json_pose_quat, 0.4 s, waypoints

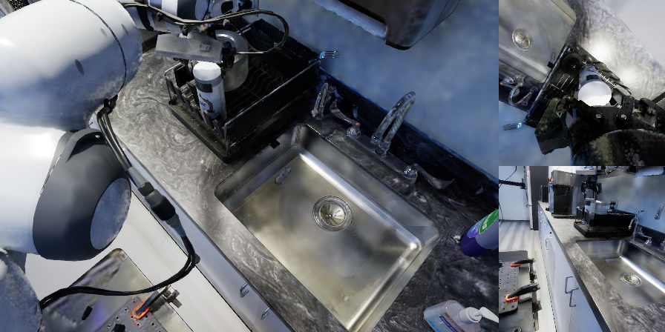R 632 323 239, 11 6 -99, -52 85 -1, 83. Camera 227 -191 798, 40 36 -84, 68 -74 1
{"arm": {"position": [0.632, 0.323, 0.239], "rotation": [0.063, -0.269, 0.961, 0.015], "gripper": 0.083}}

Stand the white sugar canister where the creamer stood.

{"arm": {"position": [0.639, 0.326, 0.221], "rotation": [0.068, -0.271, 0.960, 0.017]}}
